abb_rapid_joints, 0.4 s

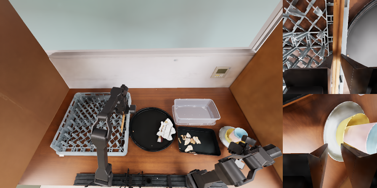R joints -71 93 55 -30 -24 -125, 177 -557 81, 49 -20 -85, 71 -47 52, 22. L joints -10 118 108 -81 0 -9, 383 180 139, -3 0 -100, -2 -100 0, 11. Camera -58 19 899, 64 4 -77, 3 -100 -3
T_ROB_R: MoveAbsJ [-71.3,93.2,54.9,-29.8,-23.8,-124.6], vmax, fine, tool0;
T_ROB_R: g_MoveTo 21.8;
T_ROB_L: MoveAbsJ [-9.9,117.9,107.7,-81.0,0.4,-8.7], vmax, fine, tool0;
T_ROB_L: g_MoveTo 10.7;

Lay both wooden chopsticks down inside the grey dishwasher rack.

T_ROB_R: g_MoveTo 22.3;
T_ROB_L: MoveAbsJ [6.6,117.6,106.4,-80.1,0.1,5.8], vmax, fine, tool0;
T_ROB_L: g_MoveTo 4.8;
